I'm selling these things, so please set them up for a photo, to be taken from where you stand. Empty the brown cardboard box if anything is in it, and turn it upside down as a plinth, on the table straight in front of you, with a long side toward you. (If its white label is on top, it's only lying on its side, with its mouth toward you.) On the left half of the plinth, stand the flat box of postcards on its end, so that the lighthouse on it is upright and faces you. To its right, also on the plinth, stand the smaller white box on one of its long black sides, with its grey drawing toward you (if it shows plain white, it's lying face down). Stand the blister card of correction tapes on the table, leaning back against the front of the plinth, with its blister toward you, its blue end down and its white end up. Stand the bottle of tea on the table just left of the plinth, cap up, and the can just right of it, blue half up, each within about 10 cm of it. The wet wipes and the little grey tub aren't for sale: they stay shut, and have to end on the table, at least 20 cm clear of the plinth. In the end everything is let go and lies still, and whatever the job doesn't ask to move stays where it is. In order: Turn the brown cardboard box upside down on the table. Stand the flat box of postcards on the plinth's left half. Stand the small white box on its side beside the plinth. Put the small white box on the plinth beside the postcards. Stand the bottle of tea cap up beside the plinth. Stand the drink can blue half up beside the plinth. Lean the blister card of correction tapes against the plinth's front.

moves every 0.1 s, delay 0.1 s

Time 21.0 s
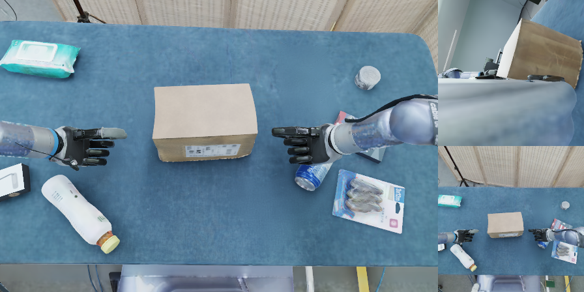C567 R538649322409511540524592530051e590549265 L453654322592504540482593533042e425548274

R509480493509492483511 L479485493509503511507
R519490497509492483513 L479486493508503510509
R526499499509492483510 L478486493508502510507
R531507501507493485511 L480488493508501508508
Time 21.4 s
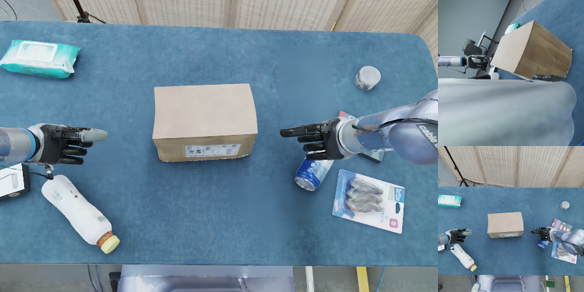C567 R546643320411530534544578545066e575533265 L444648317594516531470582549049e414539264

R531511503506492487509 L483488495506500506507
R530513504506494490506 L484490496505499505505
R528514503505493490509 L492495497504499504500e468514470
R529514505505494490509 L497499498e483509485
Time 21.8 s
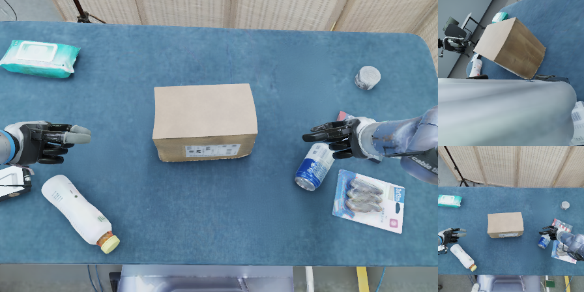C567 R559648321414542528551566555074e559534269 L438644316592519534464576554053e401539253

R532514507506496490506 L500501497501503502500
R520509505504498494500
R519509505504497494509
R527512506505495492509
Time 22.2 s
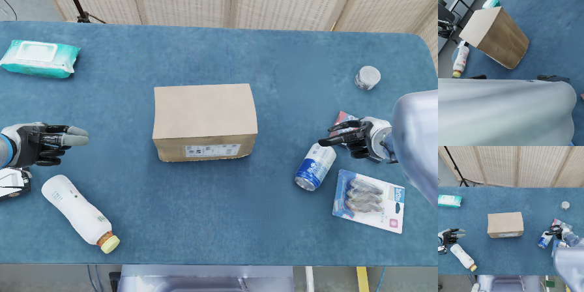C567 R568653323417549527554558561078e549543272 L438644315592521532464575556053e398541250

R535515505505496490505
R522510503503498494500
R520509504504498494508
R527512506505496491508
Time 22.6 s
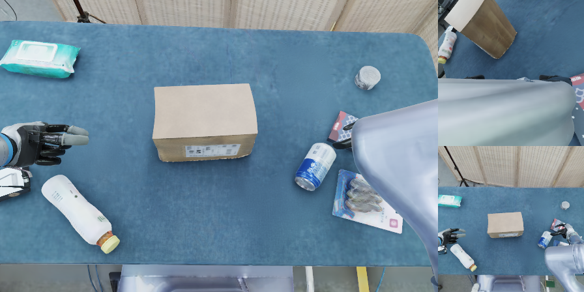C567 R579658325422557526556546568085e548555275 L438644315592521532464575556053e398541250

R533516505505496490506
R521510503503497494500
R521509503504497494508
R527511506506495490508
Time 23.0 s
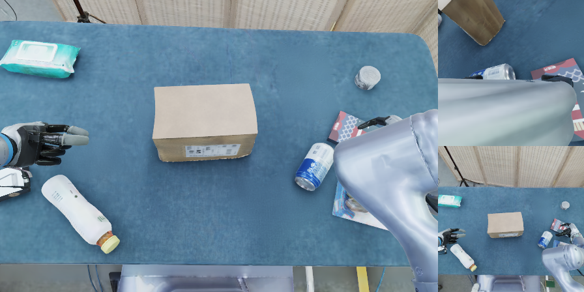C567 R590662327428564525557535574091e549566276 L438644315592521532464575556053e398541250

R530514504505496490505
R527512505506495489505
R528510506508494486505
R522507504508495484500
